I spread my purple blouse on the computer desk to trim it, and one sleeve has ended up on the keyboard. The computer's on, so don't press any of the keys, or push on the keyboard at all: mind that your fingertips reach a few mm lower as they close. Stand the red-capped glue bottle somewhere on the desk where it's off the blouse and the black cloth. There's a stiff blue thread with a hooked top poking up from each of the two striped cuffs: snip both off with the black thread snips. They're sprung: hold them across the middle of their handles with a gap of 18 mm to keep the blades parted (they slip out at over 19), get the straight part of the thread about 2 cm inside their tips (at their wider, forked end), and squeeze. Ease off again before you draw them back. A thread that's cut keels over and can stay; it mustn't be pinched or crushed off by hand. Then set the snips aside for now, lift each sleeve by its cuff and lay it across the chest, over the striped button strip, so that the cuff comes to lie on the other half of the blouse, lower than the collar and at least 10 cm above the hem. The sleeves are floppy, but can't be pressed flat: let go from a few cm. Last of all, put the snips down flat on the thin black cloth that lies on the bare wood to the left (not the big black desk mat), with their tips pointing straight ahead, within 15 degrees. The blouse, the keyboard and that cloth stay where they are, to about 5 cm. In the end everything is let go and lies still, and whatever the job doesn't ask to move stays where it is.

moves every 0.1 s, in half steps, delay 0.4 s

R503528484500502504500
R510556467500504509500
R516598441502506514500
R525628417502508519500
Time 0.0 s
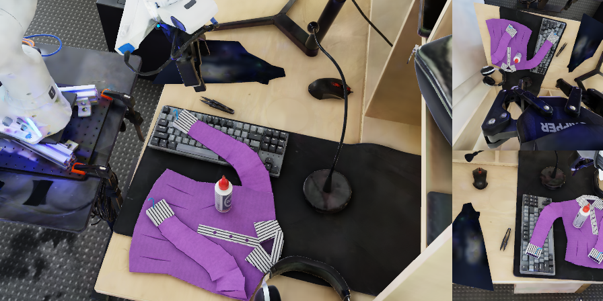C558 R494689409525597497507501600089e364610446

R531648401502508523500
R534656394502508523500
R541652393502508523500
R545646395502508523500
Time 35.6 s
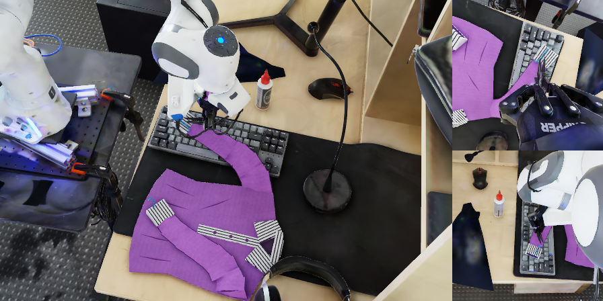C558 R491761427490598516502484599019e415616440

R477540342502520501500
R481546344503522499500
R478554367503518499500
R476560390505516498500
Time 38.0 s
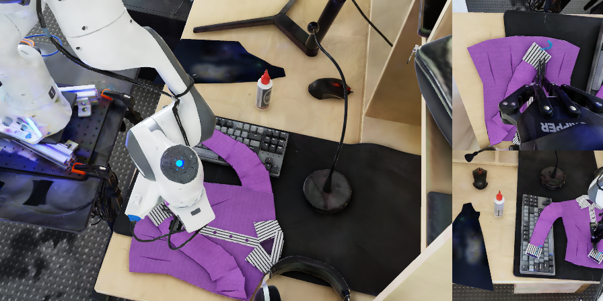C558 R478775374494598518527485595019e425626421

R490498502
R482498505
R482498505
R479496506
R479494506
R480492504
R478492505
R478492505
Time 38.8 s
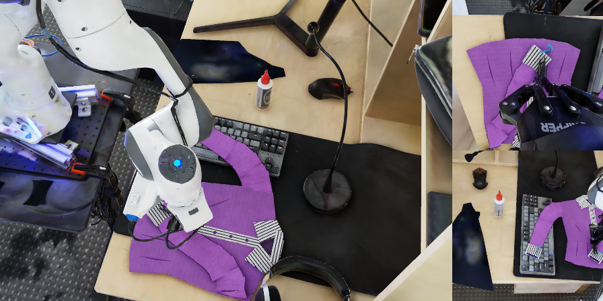C558 R476776375493598518527485595019e425626421

R476492504
R480492504
R486492502
R491492500
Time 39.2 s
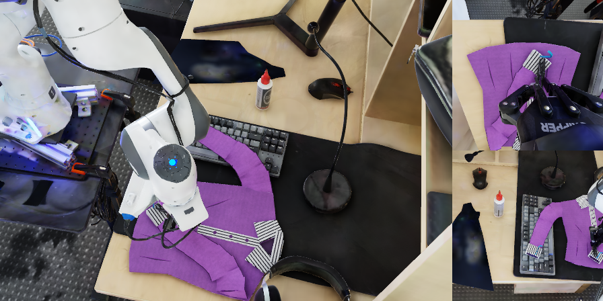C558 R474777375493598518527485595019e424625422

R496492500
R496492500
R496492500
R496494498
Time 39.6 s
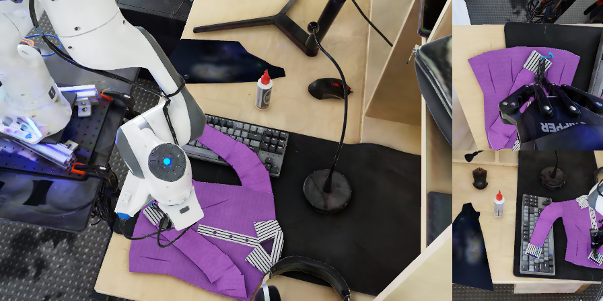C558 R472777376494598518527485595019e423624422

R496496498
hold
hold
hold
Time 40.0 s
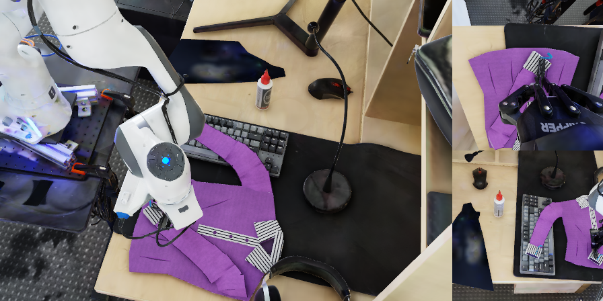C558 R472776376494598518527485595019e422624422

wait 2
R506502501
R511502501
R505502503
R500502504
R498502504
R493502505
R488502507
R488500505
R492500503
R496498500
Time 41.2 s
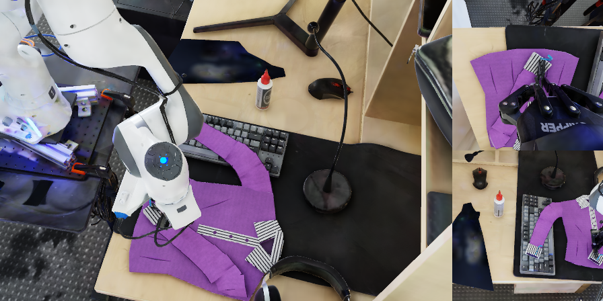C558 R471776376494598518527485595019e422623422

hold
hold
hold
hold
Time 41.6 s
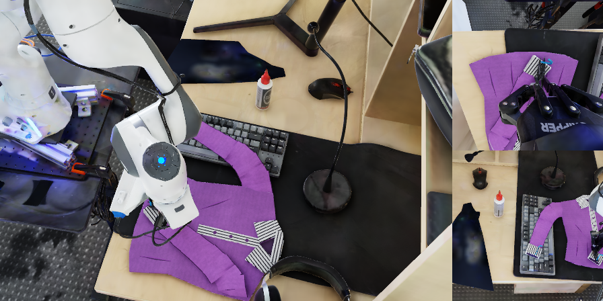C558 R470776376493598518527484595019e421623422

hold
hold
hold
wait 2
R502500501500498500495
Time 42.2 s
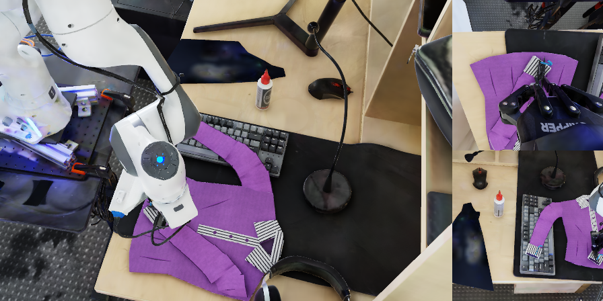C558 R470776376494598518527484595019e421623422

R502500501500498500495
hold
hold
hold
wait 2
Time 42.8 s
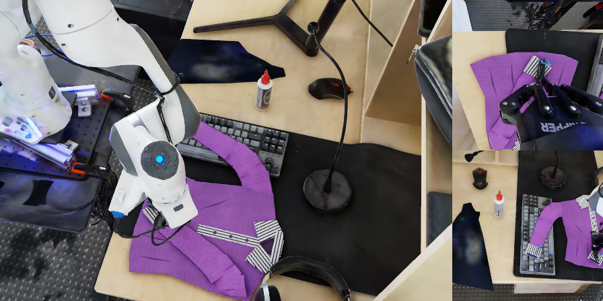C558 R470776376494598518527484595018e421623422

hold
R500500500500500500514
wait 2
R500500500500500500491
R500500500500500500487
R500500500500500500490
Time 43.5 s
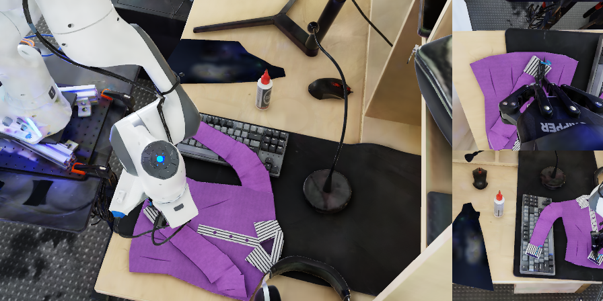C558 R470776376494598518526484595023e421623422

hold
hold
hold
hold
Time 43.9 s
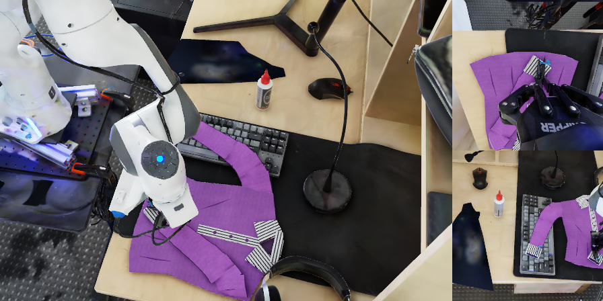C558 R470776376494598518526484595019e421623422

R510500498
R521500494
R531498491
R541496489
R548492488
R550490489
R539496493505504504500
R525504494504504506500
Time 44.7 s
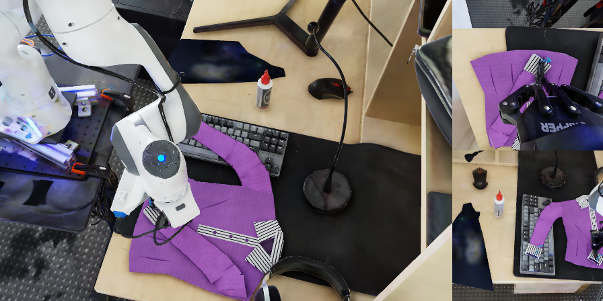C558 R471775376495598517526485595018e421623423

R513512497504504506500
R507516499503504508500
R504516500504504506500
R507514499504502506500
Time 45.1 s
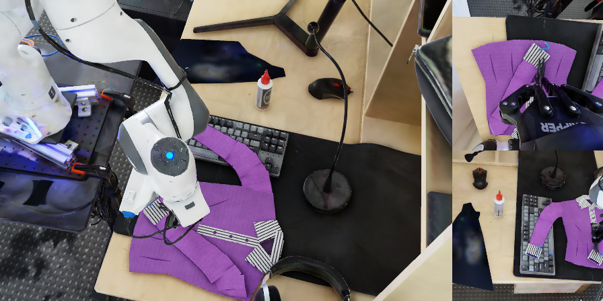C558 R477771374497599516525485596018e422623423

R508512497502502505500
R506508496
R502504496
hold
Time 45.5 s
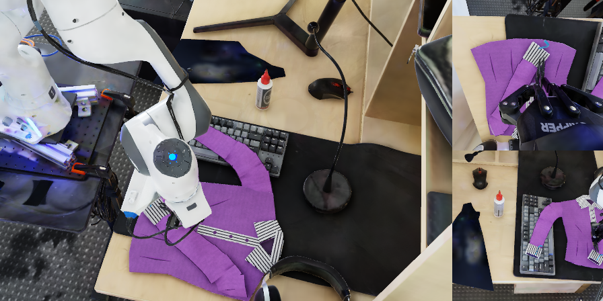C558 R478772374496598517526484595018e422624423

R496496498
R496496500
R496496500
R497496501
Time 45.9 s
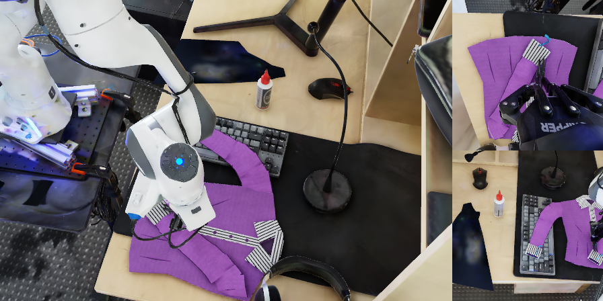C558 R479774374494598518527484595018e424625422

R497496501
R497496501
R497496501
R497496501
